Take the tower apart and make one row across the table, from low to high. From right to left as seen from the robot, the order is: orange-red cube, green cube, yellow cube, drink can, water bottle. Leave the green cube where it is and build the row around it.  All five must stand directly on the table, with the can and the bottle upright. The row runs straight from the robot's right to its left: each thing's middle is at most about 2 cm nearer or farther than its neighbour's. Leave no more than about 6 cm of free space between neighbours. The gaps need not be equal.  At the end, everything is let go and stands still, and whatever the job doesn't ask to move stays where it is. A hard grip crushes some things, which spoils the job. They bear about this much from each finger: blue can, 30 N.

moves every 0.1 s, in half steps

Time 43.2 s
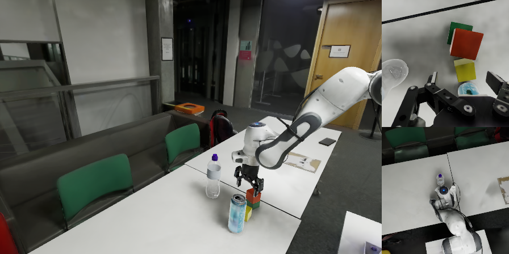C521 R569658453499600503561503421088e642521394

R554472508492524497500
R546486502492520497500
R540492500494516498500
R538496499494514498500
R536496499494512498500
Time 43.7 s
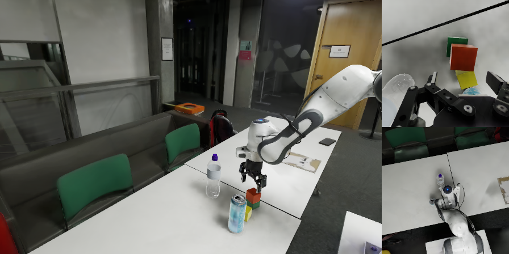C521 R574657457500600503552503415088e644520394

R534496498493512500500
R530496497493510500500
R530496497493510500500
R530498497494510498500
R526498492494508498500
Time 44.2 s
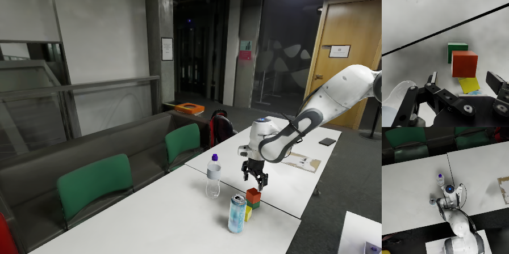C521 R577657460500600503547502412088e645520394

R521498488493504500500
R516498485493502500500
R515498484493502500500
R515498484493502500500
R515498484494502498500
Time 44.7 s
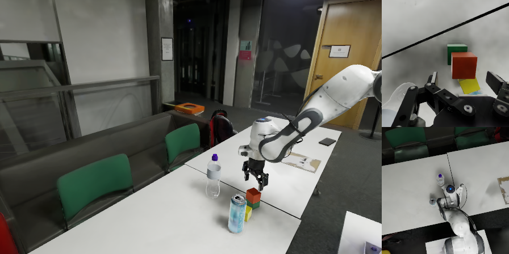C521 R578657460500600502546502411088e645520394

R514496485
R510494487
R504492491
R502492494
R501494498
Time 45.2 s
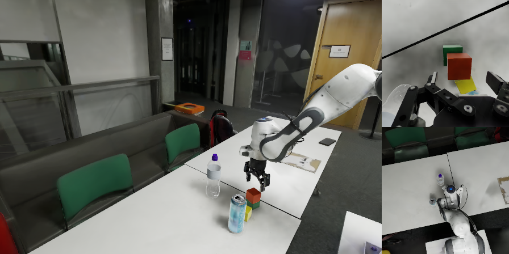C521 R579657458501600500545500411088e646520394

R500498500
hold
hold
hold
R499526502
R499544502
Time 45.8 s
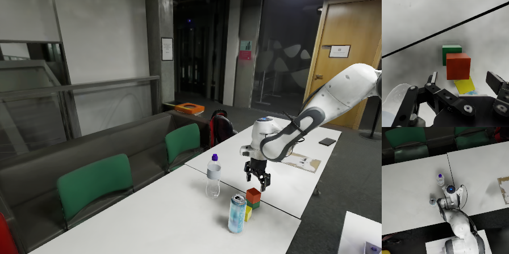C521 R580657457501600500546499411088e646520394

R498558503
R494552508
R492550511
R489544514
R491542516505500504500
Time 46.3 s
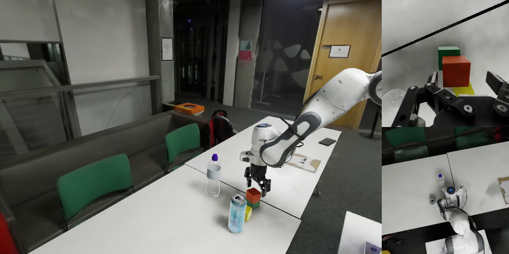C521 R581664456502600498546497411088e644522397

R491538516505500504500
R491536516505498504500
R492534517506498502500
R492534517506498502500
R492534517506498502500
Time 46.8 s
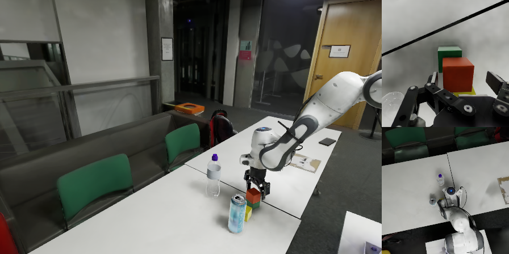C521 R580668456501600498546497411088e643523399

R492528517506498502500
R492522517506498502500
R494518518506498502500
R494514518506498502500
R494514518506498502500
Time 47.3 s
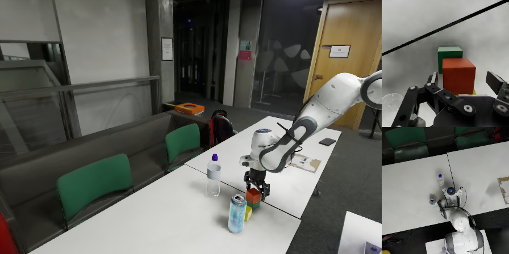C521 R580669456500600498546498411088e642524400

R494514518506498502500
R495514514
R497510510
R497506508
R496500505
